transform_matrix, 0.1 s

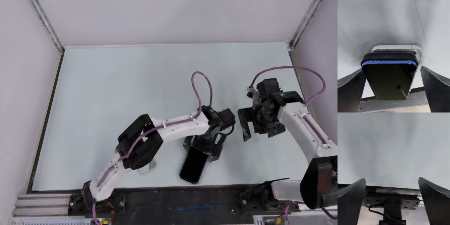R 218 -279 112, 18 3 -98, 15 -99 0, 88. L 182 -76 21, 5 -2 -100, -41 -91 0, 88. Camera -158 31 972, 48 1 -87, -1 -100 -2
right matrix: 0.971 0.153 0.182 0.218 0.151 -0.988 0.029 -0.279 0.184 -0.001 -0.983 0.112; gripper: 0.088
left matrix: 0.910 -0.412 0.045 0.182 -0.412 -0.911 -0.024 -0.076 0.051 0.004 -0.999 0.021; gripper: 0.088

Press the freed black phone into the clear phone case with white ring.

left matrix: 0.907 -0.420 0.028 0.180 -0.421 -0.907 0.000 -0.071 0.026 -0.012 -1.000 0.027
